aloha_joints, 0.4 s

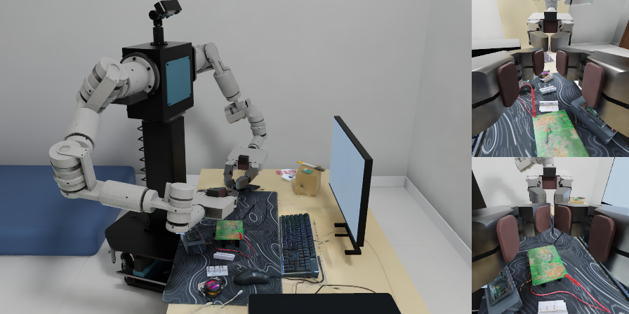R joints 138 -32 -142 -72 -30 -84 85, 385 -230 256, -3 98 -19, 100 2 -3, 13. L joints -108 -67 158 -101 -102 22 78, 376 -150 254, 6 -99 -14, -100 -6 -2, 29. Camera 940 -1678 962, -32 88 -34, 94 34 0
[-1.883, -1.162, 2.751, -1.765, -1.786, 0.378, 1.367, 0.28, 2.411, -0.556, -2.484, -1.249, -0.527, -1.459, 1.482, 0.13]

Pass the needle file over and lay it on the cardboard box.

[-1.922, -1.228, 2.834, -1.752, -1.582, 0.310, 1.168, 0.31, 2.411, -0.556, -2.484, -1.249, -0.527, -1.459, 1.482, 0.12]
